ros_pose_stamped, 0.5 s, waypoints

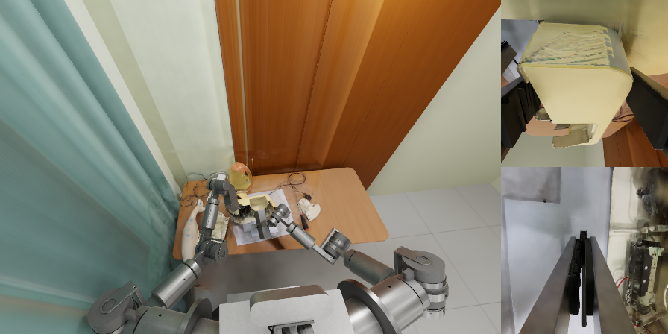R 509 10 55, 36 25 -90, 91 13 40, 4. L 626 91 162, 7 -50 -86, 99 14 0, 55. Camera -58 69 1350, 63 -4 -77, -10 -99 -3
right_pose: {position: {x: 0.5093, y: 0.0096, z: 0.0546}, orientation: {x: 0.625, y: 0.748, z: 0.215, w: 0.061}}
right_gripper: {position: 0.0037}
left_pose: {position: {x: 0.6256, y: 0.0909, z: 0.1620}, orientation: {x: 0.632, y: 0.730, z: -0.170, w: 0.197}}
left_gripper: {position: 0.0551}

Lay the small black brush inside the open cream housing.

right_pose: {position: {x: 0.5245, y: 0.0581, z: 0.0542}, orientation: {x: 0.603, y: 0.706, z: 0.327, w: 0.172}}
right_gripper: {position: 0.0000}
left_pose: {position: {x: 0.6253, y: 0.0909, z: 0.1619}, orientation: {x: 0.632, y: 0.730, z: -0.171, w: 0.197}}
left_gripper: {position: 0.0453}
